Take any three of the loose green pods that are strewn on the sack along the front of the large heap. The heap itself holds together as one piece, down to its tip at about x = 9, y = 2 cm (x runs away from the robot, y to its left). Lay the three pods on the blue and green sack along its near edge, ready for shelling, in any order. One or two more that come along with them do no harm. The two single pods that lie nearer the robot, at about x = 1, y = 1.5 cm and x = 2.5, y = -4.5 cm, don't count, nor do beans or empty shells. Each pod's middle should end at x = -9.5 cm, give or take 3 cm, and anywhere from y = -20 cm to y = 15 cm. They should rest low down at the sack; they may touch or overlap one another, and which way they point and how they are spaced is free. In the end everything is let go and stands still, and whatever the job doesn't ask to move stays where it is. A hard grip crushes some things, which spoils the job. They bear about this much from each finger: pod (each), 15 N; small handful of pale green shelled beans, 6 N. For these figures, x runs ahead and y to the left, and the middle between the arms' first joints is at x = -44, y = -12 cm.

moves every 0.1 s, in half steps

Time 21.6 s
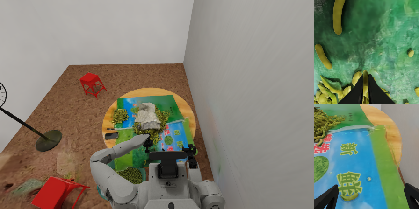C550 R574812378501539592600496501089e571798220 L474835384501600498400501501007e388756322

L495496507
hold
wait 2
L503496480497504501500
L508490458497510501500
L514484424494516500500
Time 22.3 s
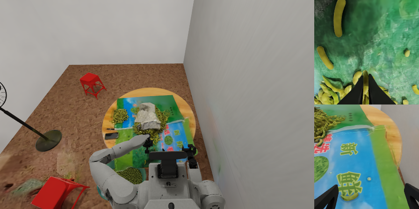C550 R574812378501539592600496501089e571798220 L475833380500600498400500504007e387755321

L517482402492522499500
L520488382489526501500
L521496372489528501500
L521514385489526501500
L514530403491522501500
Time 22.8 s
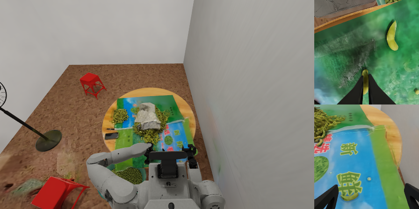C550 R574812378501539592600496501089e571798220 L480833353499600490403501525007e383755316

L506540445495512502500
L504540470497508501500
L503530491
L505520498
L504510499501500498512
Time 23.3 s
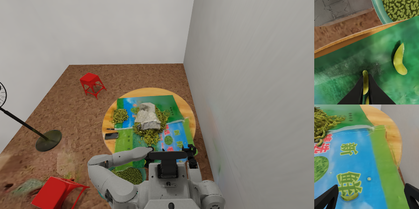C550 R574812378501539592600496501089e571798220 L480840347497599489404500529009e384758314

L501504498501500498512
L501502498500500500508
hold
hold
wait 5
L500482500
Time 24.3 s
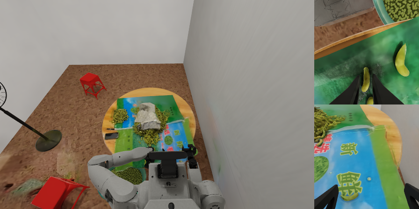C550 R574812378501539592600496501089e571798220 L480840347497599489404500529018e384758314

L501466498
L509442516
L513424541505502498500
L529442586510504497500
L539472613511506498500
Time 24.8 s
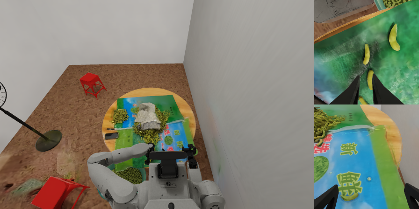C550 R574812378501539592600496501089e571798220 L483829355497600491405500531018e386755319

L554494620510506497500
L559494618508506494500e564492573
L556492619510506495500e564486573
L550488630511506498500
L553488628511506498500
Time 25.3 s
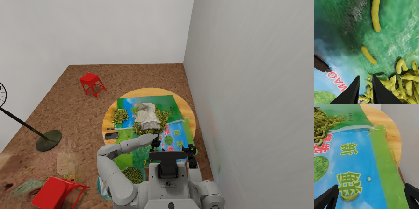C550 R574812378501539592600496501089e571798220 L494830383499600498406500535018e400754334

L556494619510506497500
L557494615510506495500e573474565
L555494616508504494500e574464568
L539502602509504499500
L529512582509502499500
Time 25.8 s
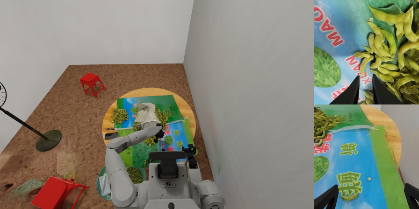C550 R574812378501539592600496501089e571798220 L505831410502600506408500538018e416751347

L520526533
L510536501e518488515
L500530494e508482513
L495512507
L506490519
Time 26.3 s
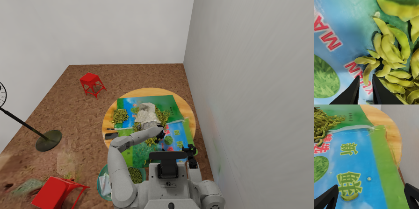C550 R574812378501539592600496501089e571798220 L506838410503600504408501540018e420751349

L504492514
L502498505
L503498503
L503498503
L503498503
L503498503
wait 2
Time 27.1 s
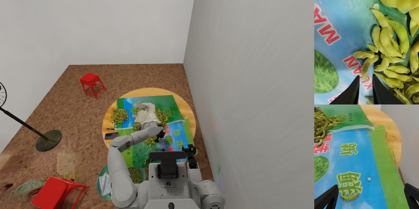C550 R574812378501539592600496501089e571798220 L507838411503600505408501539018e421751349

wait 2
L503506503
L504512506
L507516505
L504512499
L502516494
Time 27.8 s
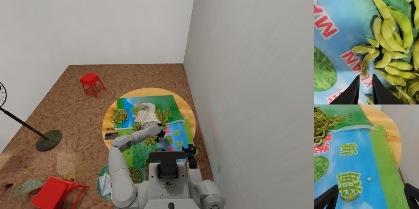C550 R574812378501539592600496501089e571798220 L508839414503600506408501539018e422751349

L500520494
L498518493
L500514494
L502512494e503496503
L501510496e503496503
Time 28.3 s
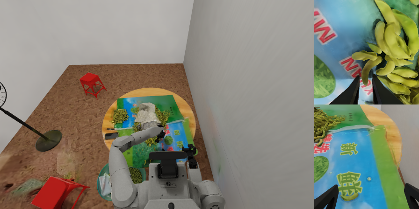C550 R574812378501539592600496501089e571798220 L508842413503600505408501539018e423752349

L499508496
hold
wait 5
L500502500500500500491
L498502499500500500491
L501500498500500500495
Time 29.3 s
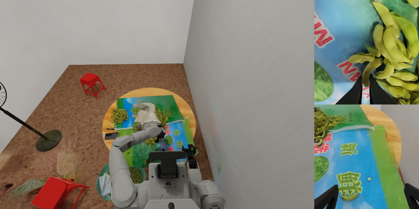C550 R574812378501539592600496501089e571798220 L507843413503600505408500539010e423752349

hold
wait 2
L501496503
L502492505
L502468505
L502444505
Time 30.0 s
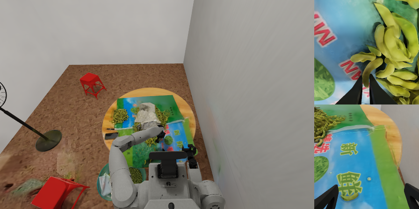C550 R574812378501539592600496501089e571798220 L508841412502600505408500539010e423751350

L502450507
L499472510
L492496504
L491506497
L492506497
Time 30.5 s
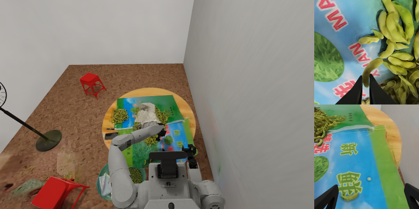C550 R574812378501539592600496501089e571798220 L510834414504600506408501539010e422748351

L493504495
L495504496
L496502499
hold
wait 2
L496498480
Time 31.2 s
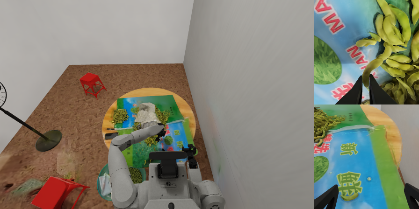C550 R574812378501539592600496501089e571798220 L508835414503600506408500539010e421748350

L493496459
L484492425
L476494405
L470492384
L467492376
